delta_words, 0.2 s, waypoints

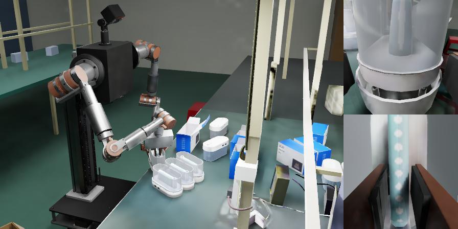R -74 822 1670, -6 91 41, 98 -2 20, 18. L -94 866 1768, 18 7 -98, -98 0 -18, 71. Camera 906, 0 34 94, 100 0 0

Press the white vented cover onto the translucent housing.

R down 2 close 18 L down 5 near 1 tipnear 1 ccw 1 close 9
